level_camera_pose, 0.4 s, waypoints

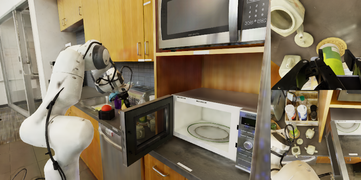R -48 391 1203, 37 93 5, -14 0 99, 43. Camera 504, -1 19 98, 100 4 0
R488598551537593505486500599043

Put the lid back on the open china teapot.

R499602536512599504468500595043
